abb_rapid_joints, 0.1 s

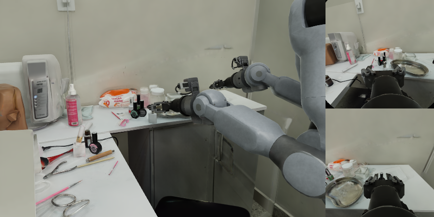R joints -62 91 3 113 18 -36 49, 551 -134 107, 89 -27 -37, -29 -96 -1, 35. L joints 77 -74 -30 -117 -13 25 -2, 539 224 96, 96 -11 -26, -12 -99 -4, 90. Camera -255 902 438, 71 -63 -32, -66 -75 0
T_ROB_R: MoveAbsJ [-62.3,91.0,3.1,112.6,17.9,-36.1,48.9], vmax, fine, tool0;
T_ROB_R: g_MoveTo 35.3;
T_ROB_L: MoveAbsJ [76.6,-74.1,-29.9,-116.5,-12.7,24.8,-2.2], vmax, fine, tool0;
T_ROB_L: g_MoveTo 89.8;

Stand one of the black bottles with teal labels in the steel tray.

T_ROB_R: MoveAbsJ [-60.6,90.8,1.2,111.5,19.7,-36.0,52.5], vmax, fine, tool0;
